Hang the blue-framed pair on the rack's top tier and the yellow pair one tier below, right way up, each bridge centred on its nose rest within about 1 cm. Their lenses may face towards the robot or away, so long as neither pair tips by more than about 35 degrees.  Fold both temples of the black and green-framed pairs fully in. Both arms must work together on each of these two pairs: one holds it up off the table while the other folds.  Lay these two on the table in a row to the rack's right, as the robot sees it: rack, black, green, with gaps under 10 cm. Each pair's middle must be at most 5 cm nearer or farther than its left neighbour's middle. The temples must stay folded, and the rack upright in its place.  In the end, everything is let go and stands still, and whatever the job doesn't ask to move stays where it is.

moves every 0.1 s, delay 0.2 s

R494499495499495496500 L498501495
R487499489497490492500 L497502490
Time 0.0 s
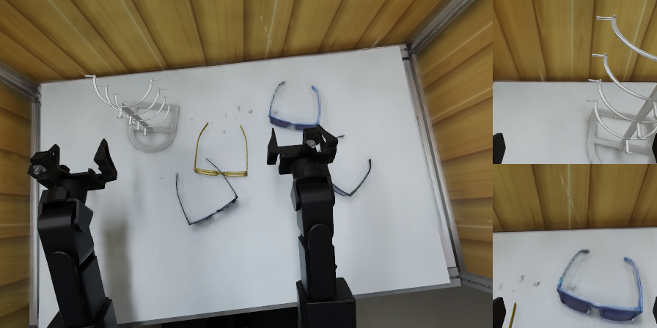C580 R529659298491541591600501510099e552665183 L412652287488535593599500512099e414665169

R484496484498486489500 L494504479500501500488
R483494481498484487500 L489504471500501500488
R482497479497484487500 L484503464499501501483
R481494481498484487500 L484502463500501501490
R487495487499489492500 L489499475501500502494
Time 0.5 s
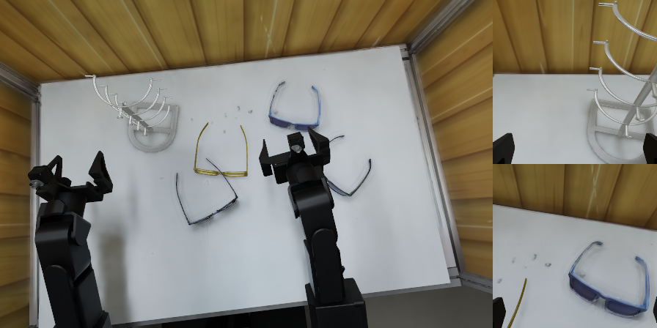C580 R523658293481548586595488528099e558664184 L410654279490536593599499511085e413664161

R488495487499489492500 L490501475500500501490
R485497484497486490500 L490500471501501500490
R487495488499489493500 L489501474499500502494
R488492490500490492500 L489504473498501502490
R483493486498486490500 L490498473502502500490
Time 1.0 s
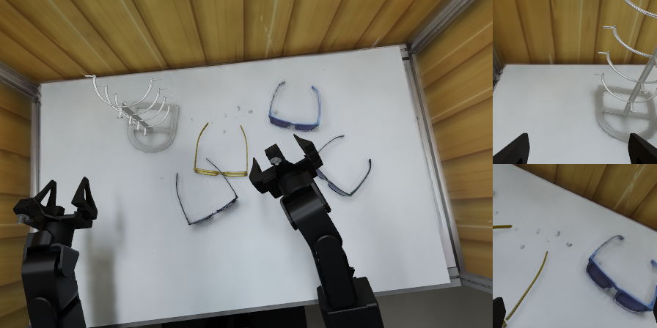C580 R516659286473556578584475547099e567661186 L406656265491535593600499510066e410659146

R486492489500489493500 L488501475500500502494
R488492490500489493500 L489505473498500501489
R484497484498486490500 L490499472501501500489
R487495489500489492500 L490501474499501502494
R487495489500489492500 L490505474498501501491
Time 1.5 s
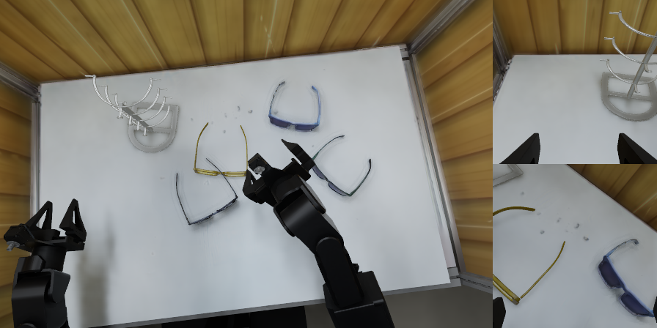C580 R511658281468564570570466563099e571659191 L402657254493533594600499508048e407653133

R483500484497486490500 L490499474501502501491
R480499482498483489494 L487504469498501502488
R481500483498483488494 L490505473498500501495
R480503481497483488492 L495498489
R480504482498483488500 L497499495
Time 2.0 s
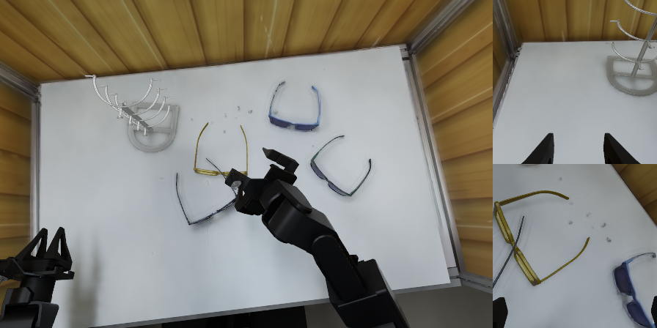C580 R504659274466573559549460577095e575656199 L397659241494534594600500507032e406643119

R481507481497483488492e505490528 L499498500
R483510481497483488494e505488531 L499498500
R485513483497483486490 L499498500
R485516483496484486493 L499498500
R482516483496484488489 L499498500
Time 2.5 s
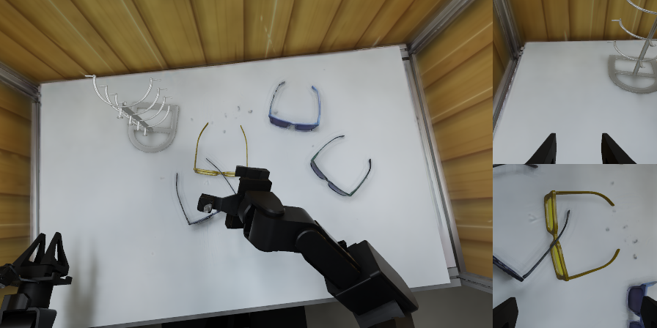C580 R494662265467582546516457589081e575652212 L396659239493534594600500507030e406641116

R480516483495484488493e492488535
R479516482495483488489e494478547
R483516484497483486493
R496513491498490490500
R497513491498491491493
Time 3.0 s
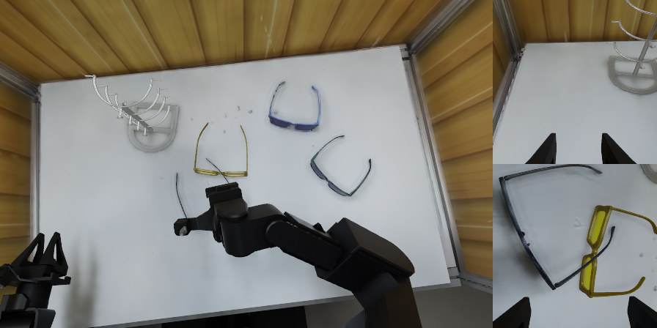C580 R485668257474591532483463591062e571647228 L396659239493534594600500507030e405641116

R495513489497491491493e492479531
R493512491498489490500e488475536
R497507497499493494500
R497509494498495495494
R496509491498495495494e490487517
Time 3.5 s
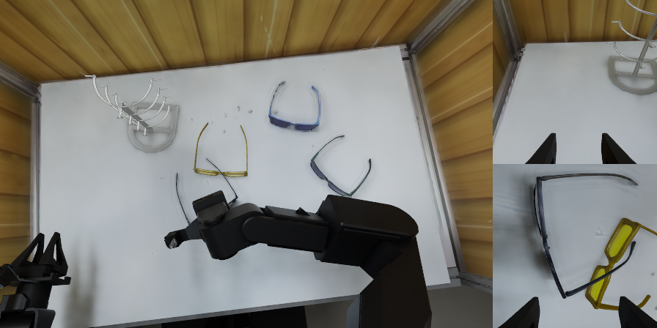C580 R481673253483595527464469588053e568636245 L396659239493534594600500507030e405641116

R494507492498494496500e488483522
R494503496500494496500
R495505494499495496500
R493507491498495496500e485487517
R495505494498496497500e487481520
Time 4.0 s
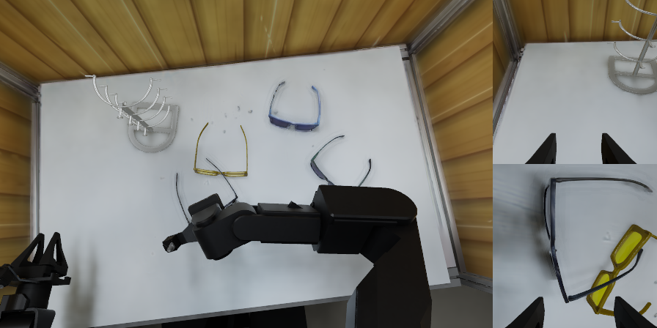C580 R480675251487596524457473586046e564630252 L396659239493534594600500507030e405641116

R499501501501496497500
R500502499
R499503496
R499502496
R499502497
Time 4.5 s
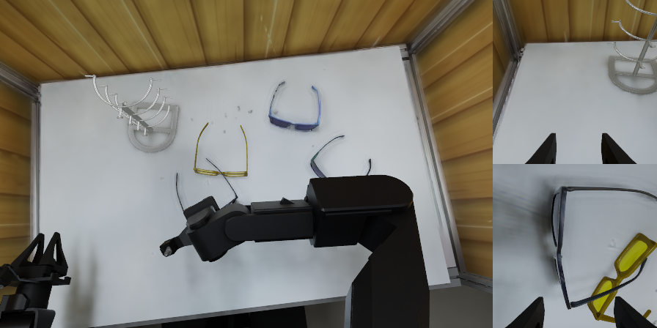C580 R479676250489597523453475584046e561626257 L396659239493534594600500507030e405641116

R499502497
R500502498
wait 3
R501507500497500498500
R502513500494501497500
R503523503490501495500e491486512
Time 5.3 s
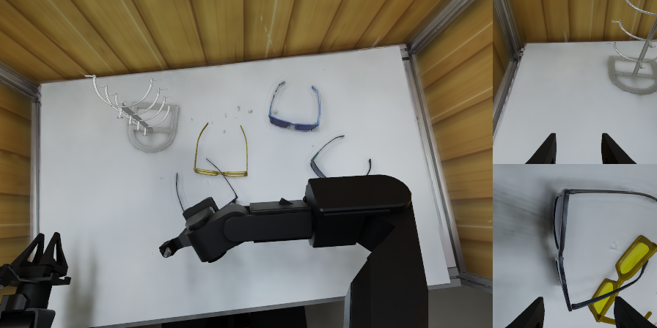C580 R478677249489597522452476584046e560626257 L396659239493534594600500507030e405641116

R504529504488501493500e487483516
R505518512496501493500
R502516509497502496500
R502518502495500498500e491492507
R503520502495501497500e489490509
